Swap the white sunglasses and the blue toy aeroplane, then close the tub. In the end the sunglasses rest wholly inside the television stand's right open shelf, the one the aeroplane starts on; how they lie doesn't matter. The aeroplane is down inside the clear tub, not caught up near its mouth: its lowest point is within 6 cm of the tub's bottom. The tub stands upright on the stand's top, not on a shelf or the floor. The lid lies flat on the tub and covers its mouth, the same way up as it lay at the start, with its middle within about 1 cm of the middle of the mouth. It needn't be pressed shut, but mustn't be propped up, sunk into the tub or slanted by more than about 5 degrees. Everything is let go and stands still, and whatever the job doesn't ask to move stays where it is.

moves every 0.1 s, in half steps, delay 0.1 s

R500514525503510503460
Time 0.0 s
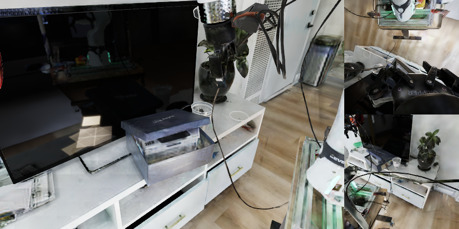C531 R540563403528596504455517412087e633469369

R500528549504520505460
R502544573507530508460
R503552590510534509461
R503554590511534509471
R502552588511536509481
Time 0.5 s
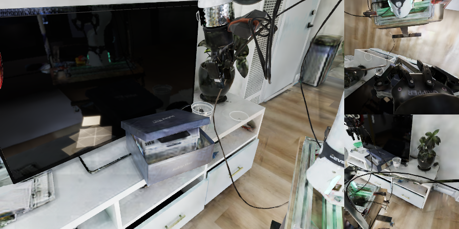C531 R540569414524597502442516420044e631468370

R502552588511536509490
R501548584511534509500
R502550586513534508500
R502550588513536508500
R501548584513534508500
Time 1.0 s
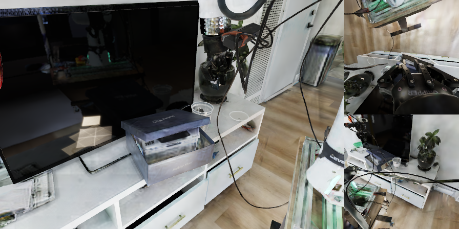C531 R540577428519598503426516435034e626468373

R502550586511534509500
R502552588511536509500
R502550586511534509500
R502550588511536509500
R502552588511536509500
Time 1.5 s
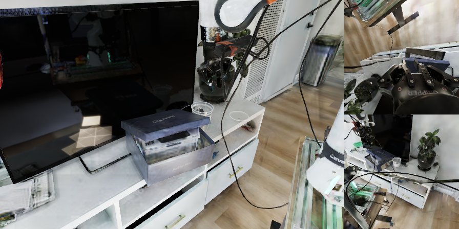C531 R541586443514599504413514453034e620468379

R501548584511534507500
R502550588511534507500
R499550591511536507500
R497546590511534507500
R495546592511534507500
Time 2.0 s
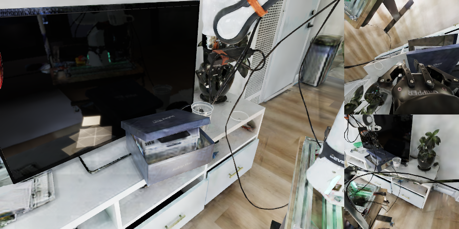C531 R542595457510599506404511473034e614469387

R494548595511536507500
R493546593511534507500
R494548595511536507500
R493550597511536509500
R494548595511534507500
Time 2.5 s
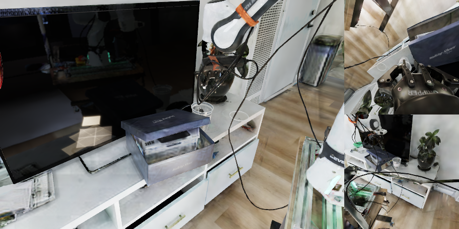C531 R542604472506599510400507494034e608472397

R494552595511534507500
R494556595511536507500
R495554590511534507500
R496560588511534509500
R496564588511536509500
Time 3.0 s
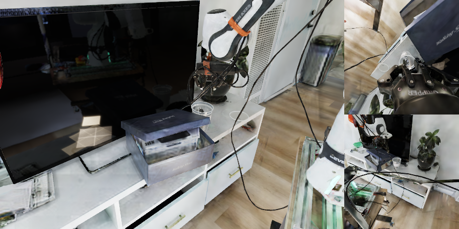C531 R542613486503599514401501515034e601477407

R496562582511534507500
R496568575511532507500
R493566568511530507500
R492562558508528506500
R493554549508524504500
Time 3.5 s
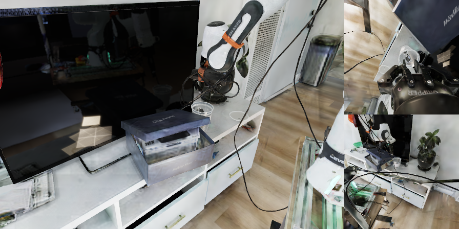C531 R543624498501598518406495535034e595484416

R491538537508518504500
R492530532507514502500
R493524528507512502500
R494520525507510502500
R494520525507510502500
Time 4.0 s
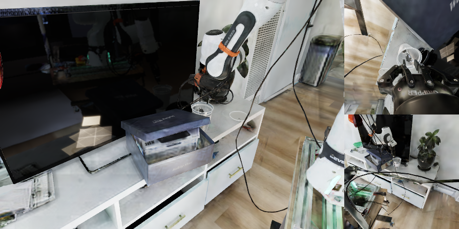C531 R542631502501598520410492543034e591489420

R495520523504510501500
R497520522504508501500
R494518521504508501500
R496514518504508501500
R495510516504506501500
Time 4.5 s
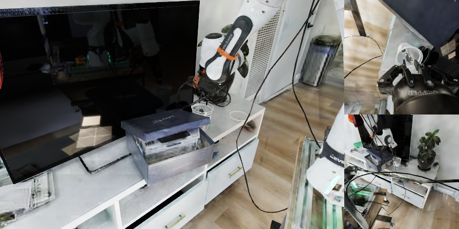C531 R542634504501598521412491547034e589491422

R496506512
R495502510
R495500510
R497500509
R497500509
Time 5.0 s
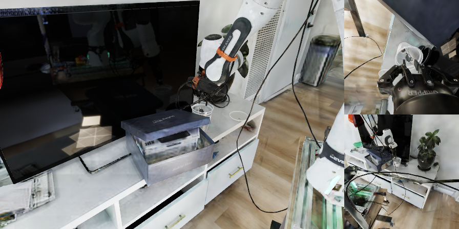C531 R542634505501598522413490547034e589492423

R496502508
R497502505
hold
hold
hold
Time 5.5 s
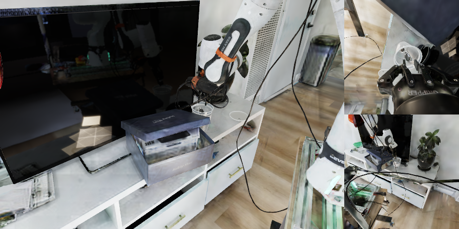C531 R542635506501597523413490548034e588492423

hold
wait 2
R497516505500490500500
R493532511500478500500
R491550516500472500500
R489562518498470501500
